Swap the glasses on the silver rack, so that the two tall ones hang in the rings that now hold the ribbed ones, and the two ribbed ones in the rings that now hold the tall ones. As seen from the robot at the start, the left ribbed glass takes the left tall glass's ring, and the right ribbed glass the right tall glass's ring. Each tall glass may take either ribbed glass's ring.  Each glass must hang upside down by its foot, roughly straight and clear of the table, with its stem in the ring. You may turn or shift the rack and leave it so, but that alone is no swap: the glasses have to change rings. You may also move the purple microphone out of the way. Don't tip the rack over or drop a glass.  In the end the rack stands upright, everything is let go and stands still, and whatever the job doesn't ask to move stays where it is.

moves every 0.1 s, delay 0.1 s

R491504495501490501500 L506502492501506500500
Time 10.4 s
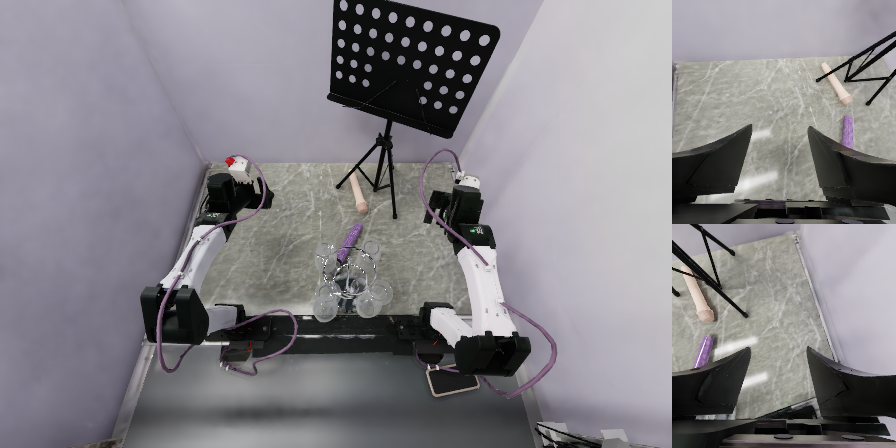C558 R592681370527557578595495470084 L441686396527539588596484478084

R482507490502480502500 L512504485502511500500
R473509486504470503500 L521506474503520500500
R467503486507464504500 L529501467507526500500
R463501488508460504500 L533496463510531500500
R460502490509458504500 L534496462511532500500
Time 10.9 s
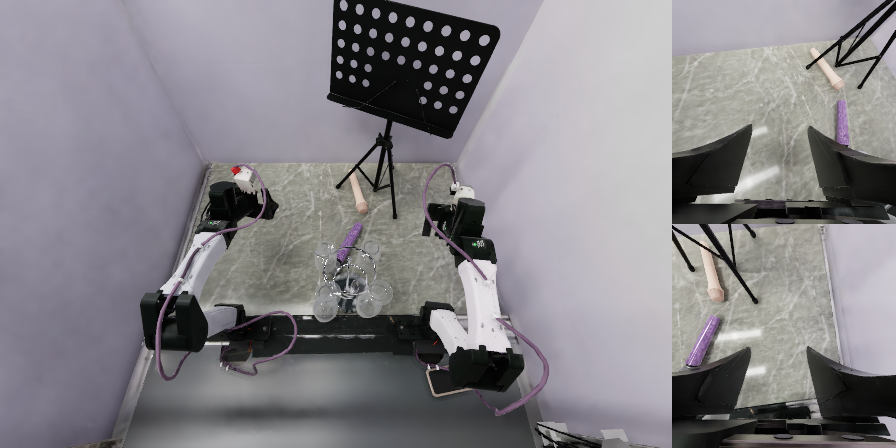C558 R587687364507558581600500491084 L446691389540541582592482464084

R458502490509457504500 L535497462510534500500
R457502488510456504500 L535498461510534500500
R457500487510455504500 L536499460510535499500
R457502484510455504500 L536501457510535499500
R457503481509455505500 L536502456509535499500
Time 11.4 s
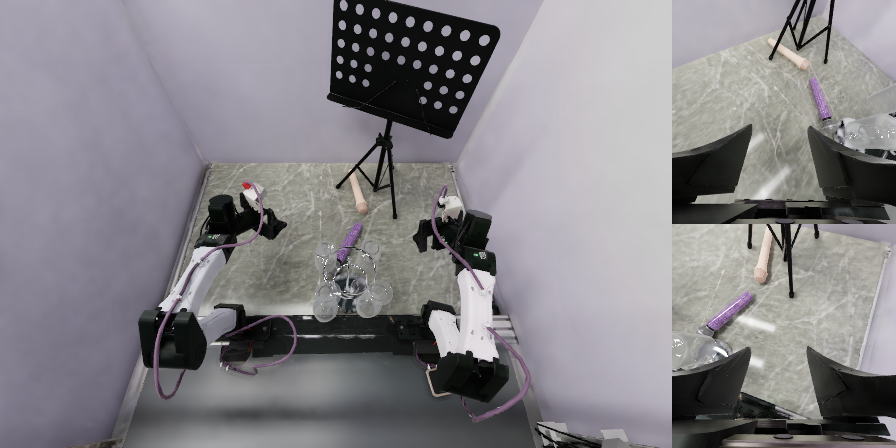C558 R574691360464552577592505540084 L458694374569534564571485431084

R457507479508455506500 L537503455509536499500
R458508477507456506500 L538504453508536499500
R458509476506456507500 L536507451507536499500
R459509474506457507500 L535508450506535499500
R459507473507457508500 L533508450506535499500
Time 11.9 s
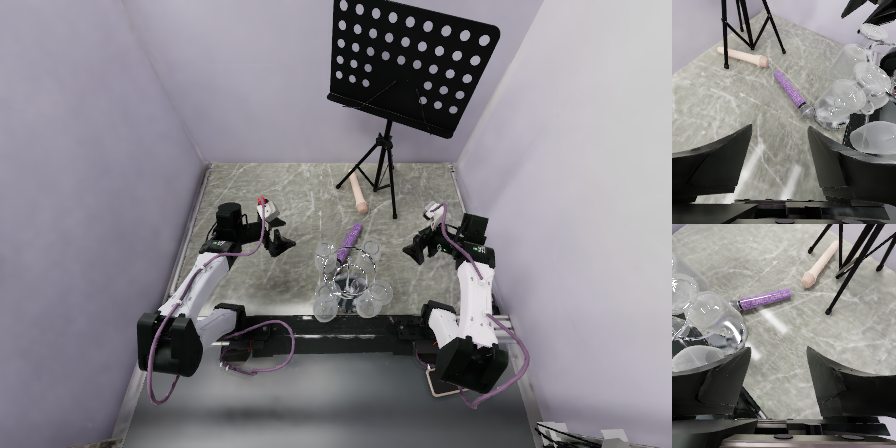C558 R561695355430546554563506577084 L470696361589530535539492408084

R458504472508456508500 L531507452506533499500
R459500472509457509500 L528508455505531498500
R462494475510460510500 L522508461503526498500
R466491477510464510500 L518509467501522499500
R475489483508475509500 L511506475499516499500
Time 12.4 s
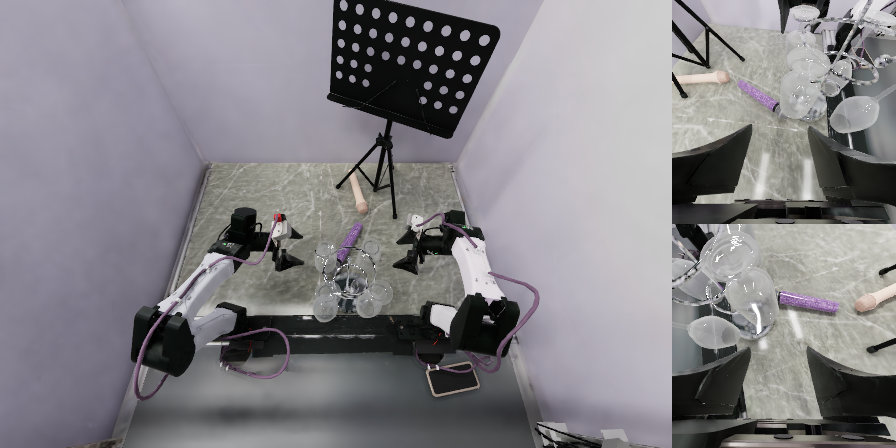C558 R549702348411542518523507597084 L480698349596528509510499401084

R484486488506485508500 L506504482499511499500
R490483493505493508500 L503500488498507498500
R492483496503497507500 L502498490499505498500
R492484497501498507500 L502498491498505498500
R493485497500499507500 L502498491498505498500
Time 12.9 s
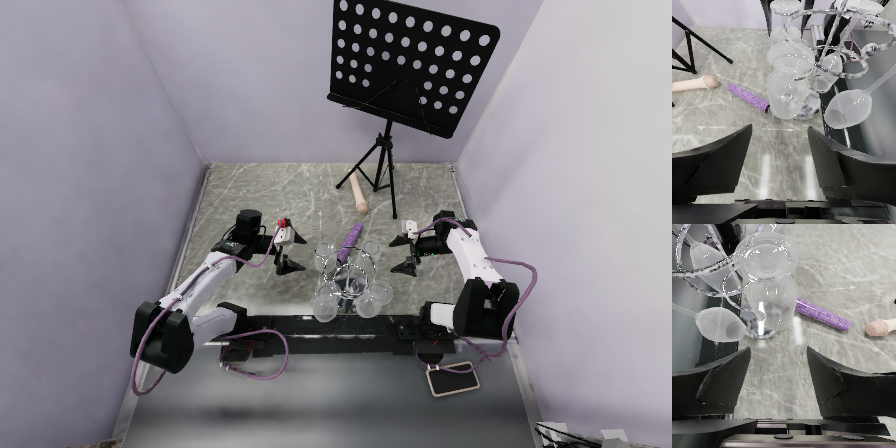C558 R546702345408540505506501600084 L481700346596528502502500400084

R493486498500499506500 L502498492498504498500
R495490498500499504500 L502498494498503499500
R497495498 L501499497
R499498499
hold
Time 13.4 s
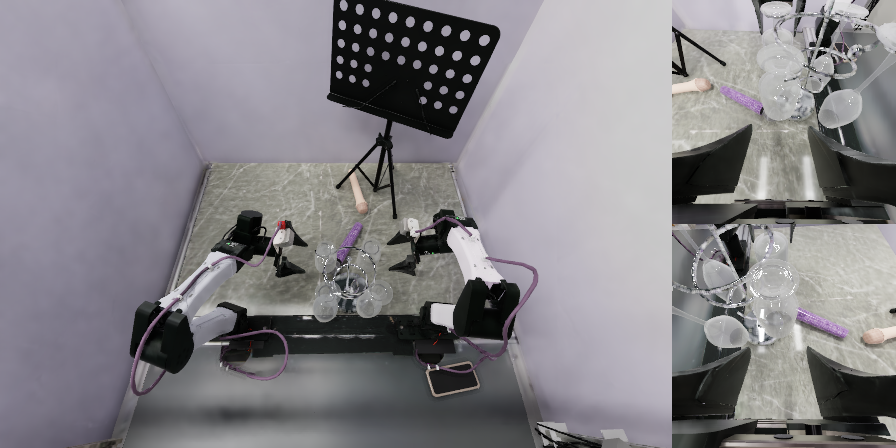C558 R544699344406534505505501600084 L482700343596527498498498400084

L500498502
L500497502
L500497502
L500497502
L500497503
L500497502
L500497502
L500498502
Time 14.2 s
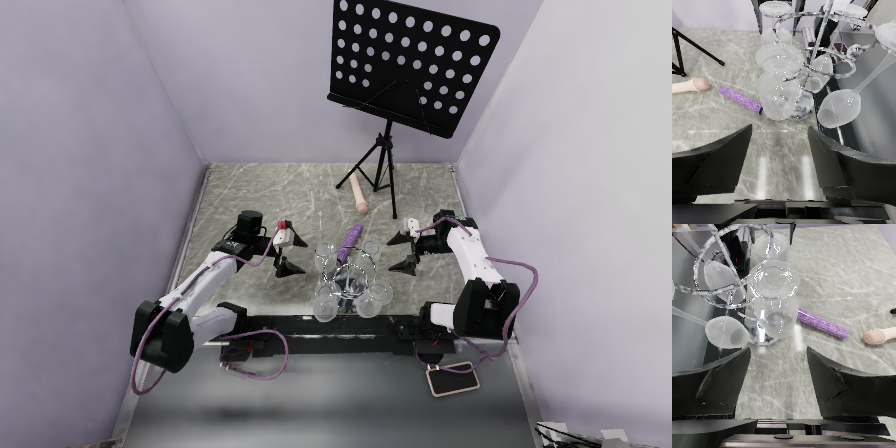C558 R543699344406534504505501600084 L482699343596527497498497400084

hold
hold
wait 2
R492504500 L509504501
R484507500 L517508500
R473511500 L530514501501498500500
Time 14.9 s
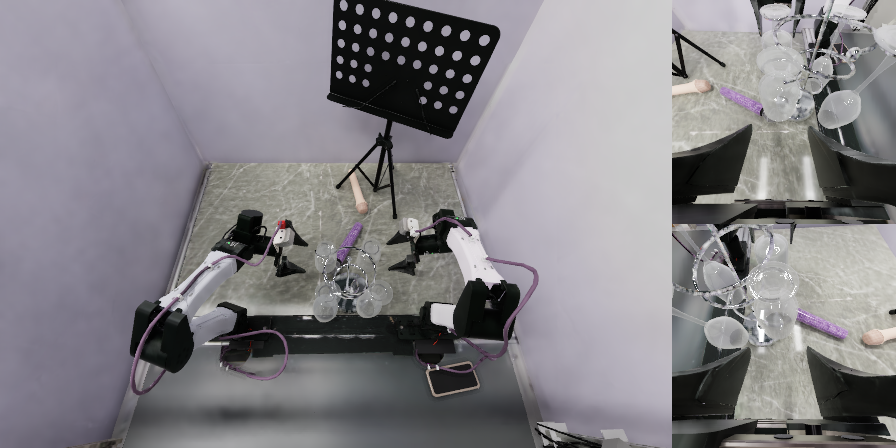C558 R541698344406534504503498600084 L484698343596526496496499400084

R468517501497502500500 L536521502500496500500
R469518506496504500500 L535524504499494501500
R472517512497506499500 L532520508499492501500
R479513516498507499500 L525513511500491500500
R483511515499507499500 L519511509501491499500
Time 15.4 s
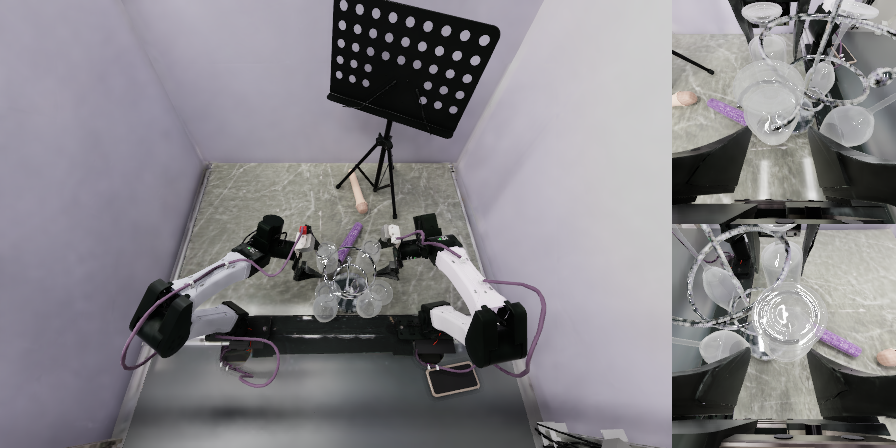C558 R529703342406534500500501600084 L498704341596527494494499400084

R491508513499507499500 L509510507500492500500
R496508510500506499500 L503509505500494500500
R500507508500505499500 L499508504499495500500
R501508506500504499500 L498509502499496501500
R502508504499503498500 L498510501499496501500
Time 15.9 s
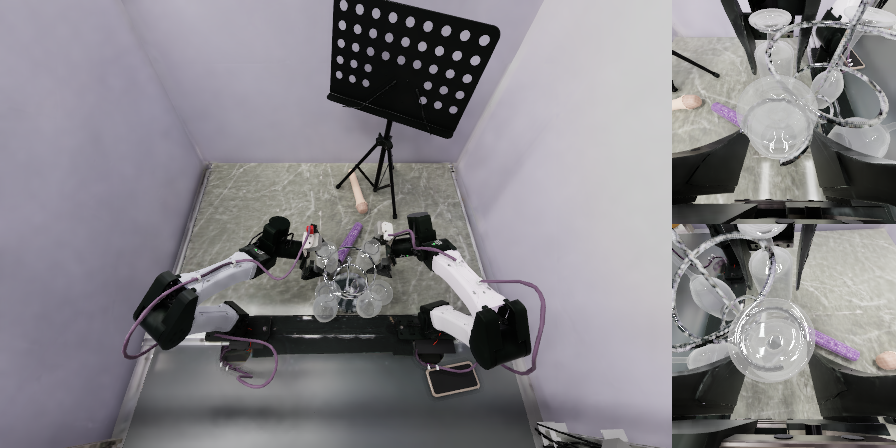C558 R526703344406533503504501600084 L501704343596526497497500400084

R502509503499503498500 L498510501499496501500
R502508502499502498460 L498509500499497501460
R501507501499502499460 L499505500499498500460
R501503501500501499460 L500502500500499500460
R501503501500501499460 L500501500500500500460
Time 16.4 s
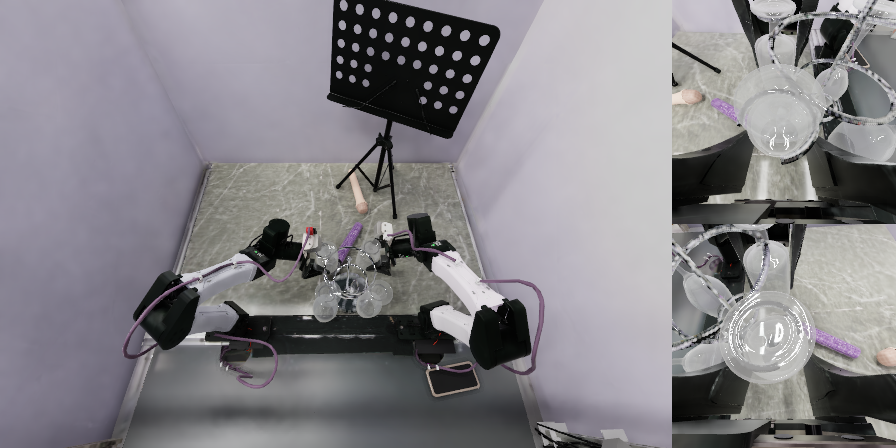C558 R527704345406534505506502600068 L500706343596527500500499400069

R501503500500500499460 L500501500499500501460
R501503500500500499460 L500501500499500501460
R503498504 L491496501
R506494507 L483491503
R506494507 L484491502
R504494506 L487491501
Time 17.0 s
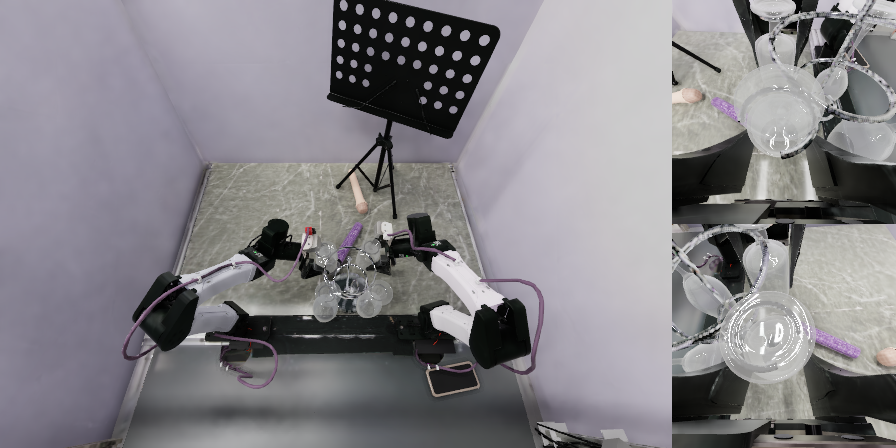C558 R527704345406535504505502600068 L497706344596528502502498400069

R503494504 L494492499
R502494503 L496491499501503499490
R502494503 L496491499501503499490
R502494503 L497491499501503499490
R502494503 L497492499
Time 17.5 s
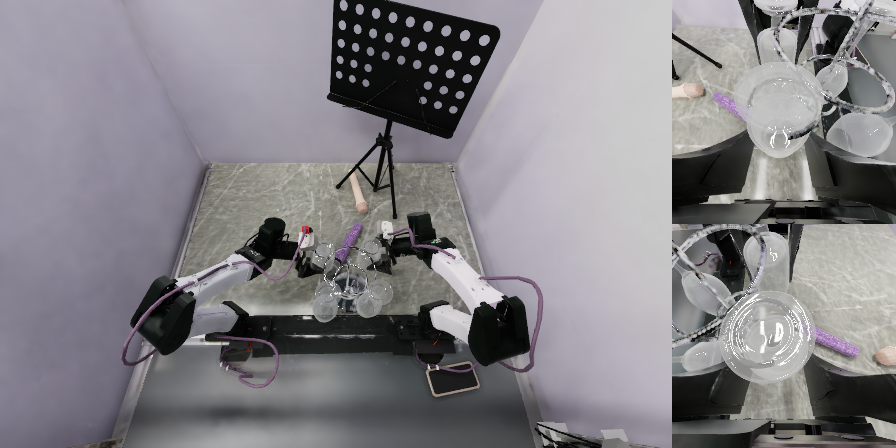C558 R528704346407536504505502600068 L496706343596528501502497400069

R501494503 L499492500
R500494502 L501492501502501498490
R498495501 L502492502503501498490
R498495501 L503492503503500498490
R498495501502499502490 L503492503503500498490
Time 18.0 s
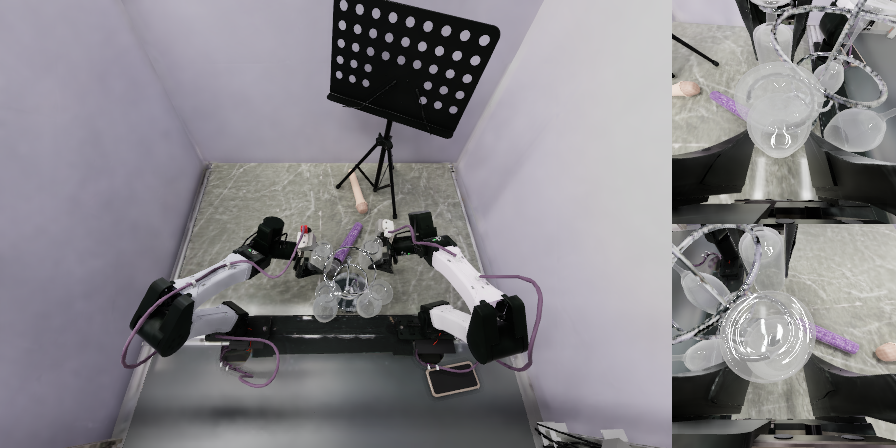C558 R529704346407536505506504600068 L495705343596529499501496400069

R498495501502499502490 L503493503503500498490
R498495501502499502490 L503493502503500498490
R498495501 L502494502503500498490
R498495501 L502495502502500498490
R498496500 L502496501
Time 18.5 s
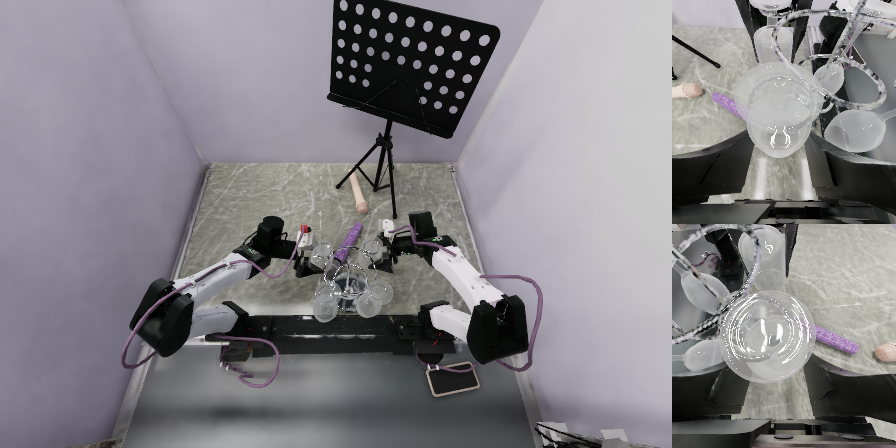C558 R529704346407536505506503600068 L495704343596528500501497400069

R498496500 L501498501
R498497499
R499498499
R499498498
R500499498
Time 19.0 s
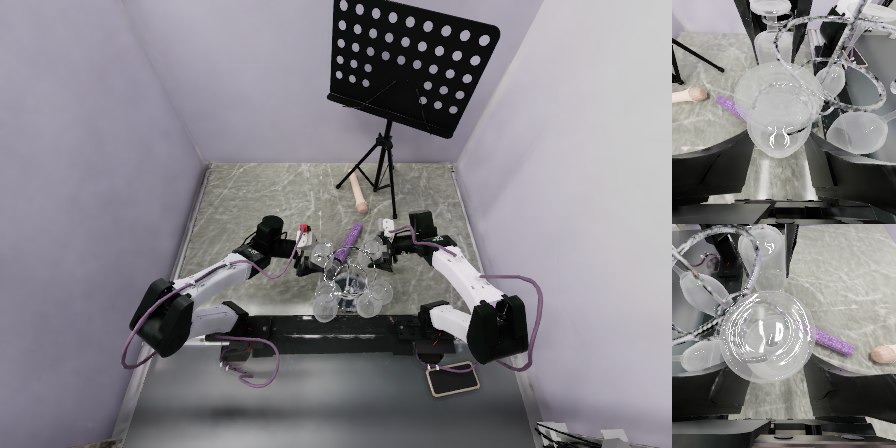C558 R528703347407535505506501600068 L496703344596527500501500400069

hold
hold
hold
hold
hold
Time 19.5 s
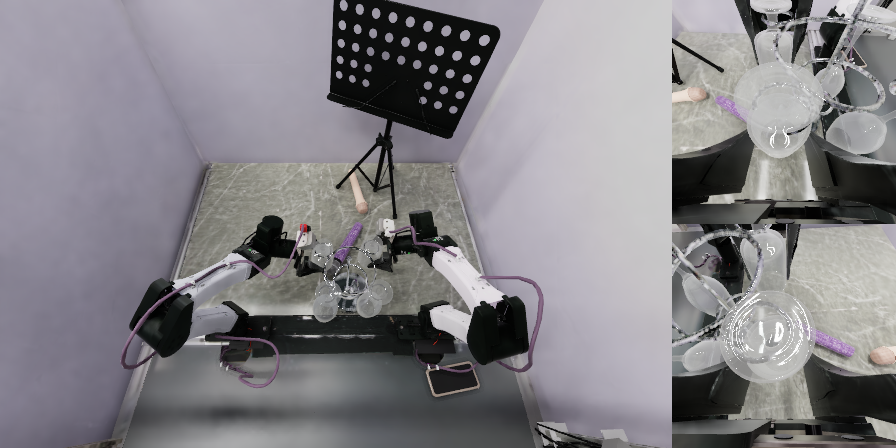C558 R528703347406535505506501600068 L496703344596527500500499400069

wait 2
R505500506 L492500502
R510499513 L483500505
R517500523499505499490 L474500511500499501490
R521503530499508499490 L468500514501498501490
R525520534499515499490 L470510523501495500490
R527533539498521499490 L473522531500492500490
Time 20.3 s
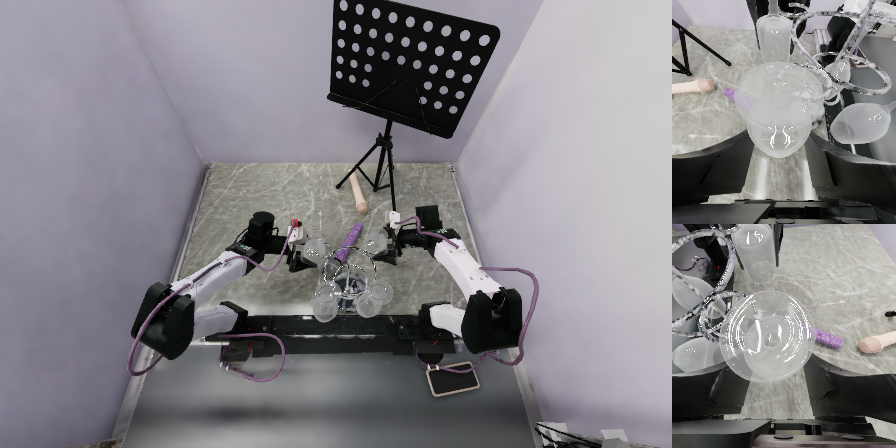C558 R535702355407535514515502599068 L487703350596526506506498400069

R528547543499526499490 L481540540500489500490
R530557546497530499490 L488557547499486501490
R529559548498532498490 L492565546500484500490
R528556550501533497490 L492565546501482500490
R522549541504525496490 L493555538503485500490
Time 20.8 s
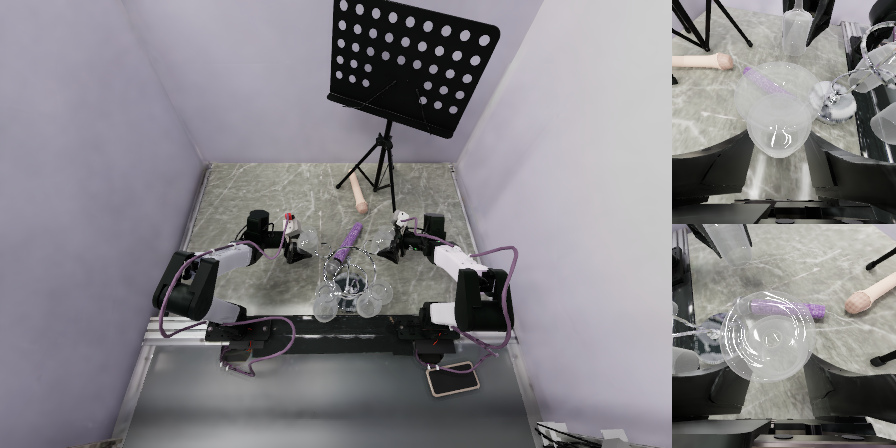C558 R544723366415536538544511589068 L483723365594528518521493402069

R517542534506517496490 L493545530506488500490
R513531526508511497490 L495533517506492500490
R510524519508508497490 L495528509506494500490
R508515512507507497490 L494518503504496501490
R507508509506506496490 L494512501502496501490
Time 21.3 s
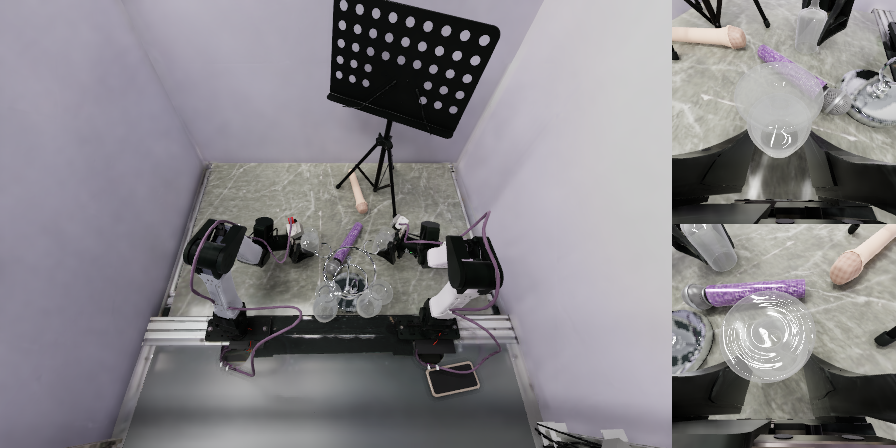C558 R547735373419536547553509584068 L483736373593526525527497404069

R507505507505505496490 L494508499501496501490
R507506504503505496490 L493509498499496502490
R507508502501505497490 L493511496498496502490
R507509501500505497490 L493513495496496503490
R506508501500504497490 L494512495497497502490
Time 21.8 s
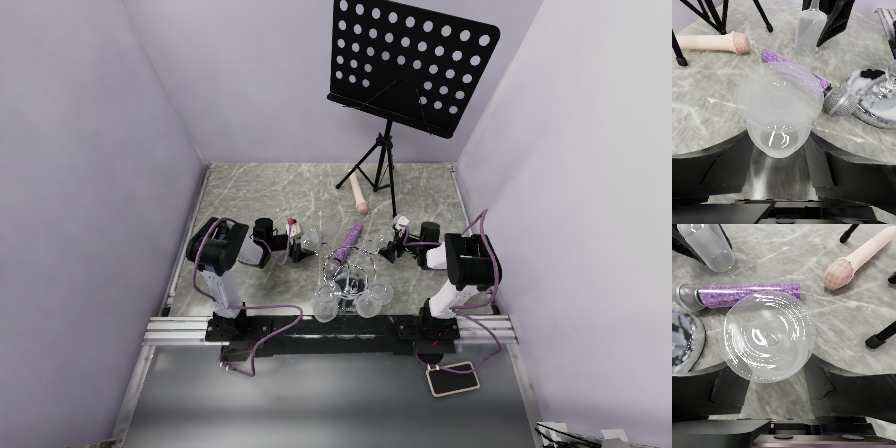C558 R548735374420534550554505584068 L483735373593524527528500404068

R505506501499503498490 L496509498498498502490
R503503501 L498506499
R502503500 L499502500
R500503499
R500503498
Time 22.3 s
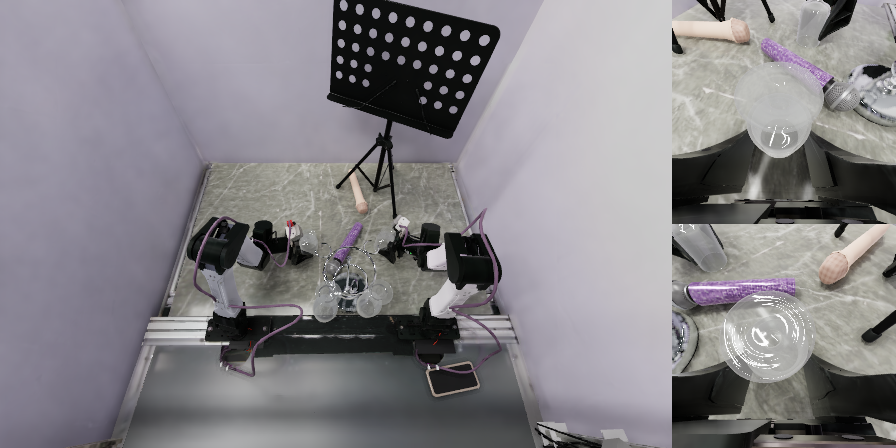C558 R549736375423536552557503582068 L481738373592526529530498405068

R500503498
R500503498
R500502498
R500502498
R500502498
R500502498
R500502498
R500502498499500500517 L500500500499500500516
R500502498499500500517 L500500500499500500516
R500502498499500500517 L500500499499500500516
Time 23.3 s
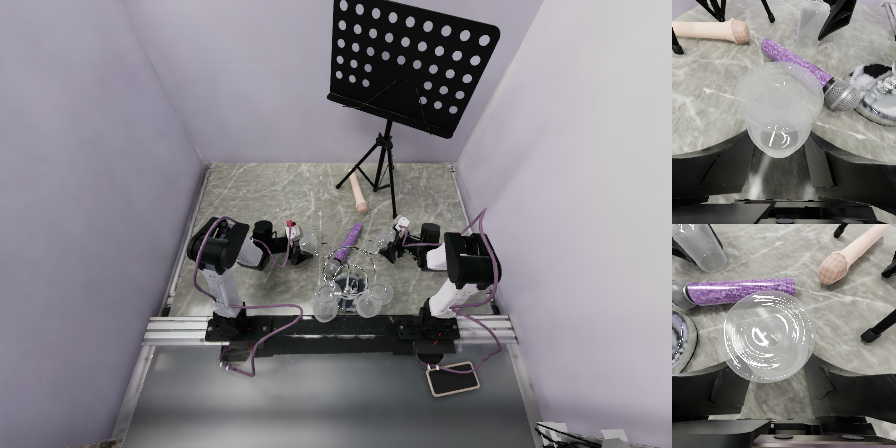C558 R549736375423536552557504582082 L481738373592526529530498405082

hold
hold
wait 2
R507490495501500499500 L494494498
R515481490 L487489495
R523470483500499497500 L476479491499498501500
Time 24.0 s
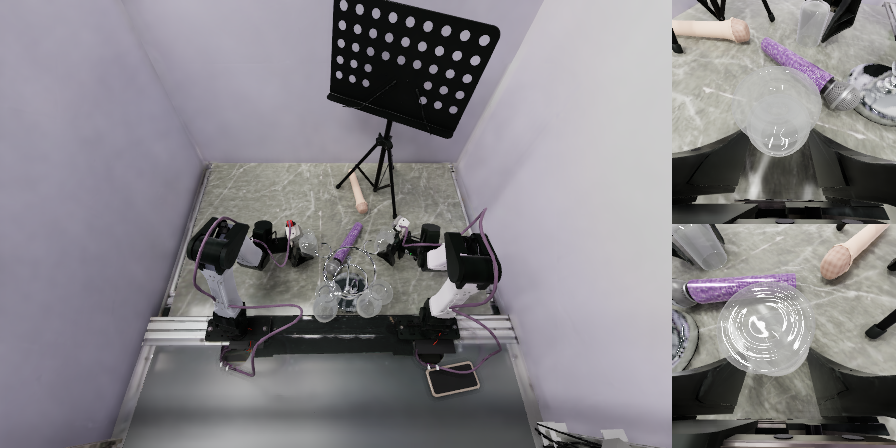C558 R550736374423537552558505581084 L480737373592527529531498405083

R525462477500496496500 L470473486498497502500
R517459467497494495500 L472468478496497504500
R510456460494492495500 L477466472493497505500
R501452449492492494500 L485466463490497506500
R496450441490492494500 L490468458486495506500
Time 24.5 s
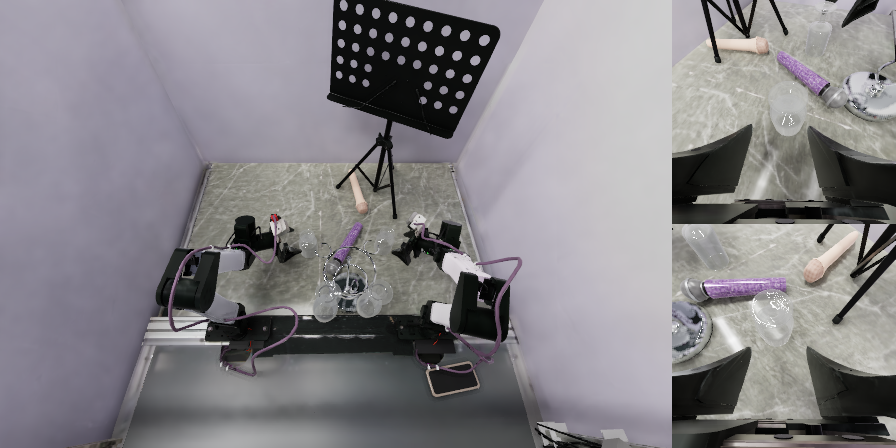C558 R561718367428542555559496581084 L469718369588527538538505408083

R494447434489493494500 L492469457485493507500
R494446430488494493500 L494467459484491508500
R494448427487496492500 L497463460484491508500
R493449424487498491500 L500461459484490508500
R491454424486502492500 L501464457484489508500
